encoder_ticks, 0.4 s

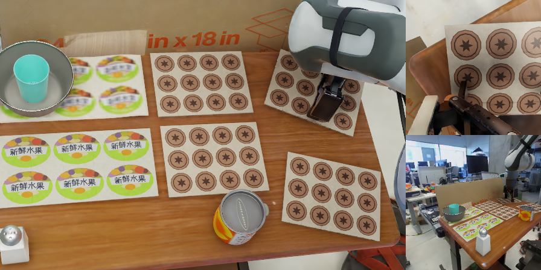R joints -26 49 9 -93 -11 141 -79, 651 -203 2, 0 1 -100, -92 38 1, 88. Camera 159 196 861, 43 -20 -88, -8 -98 19
1755,2605,2153,993,1925,3650,1148,88

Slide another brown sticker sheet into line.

1744,2644,2181,1026,1876,3647,996,87
